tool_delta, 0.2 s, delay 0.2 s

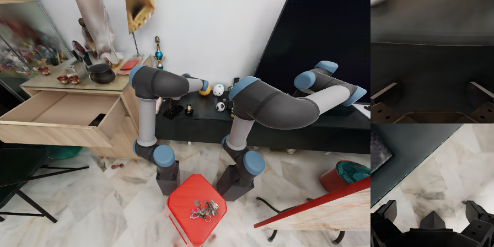R 694 522 609, 1 100 2, 70 1 -72, 85. L -93 687 780, -18 98 10, 49 0 87, 85. Camera 1277, 1 73 68, 100 -1 0

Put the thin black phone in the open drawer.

R500500500 L499478496500500496500
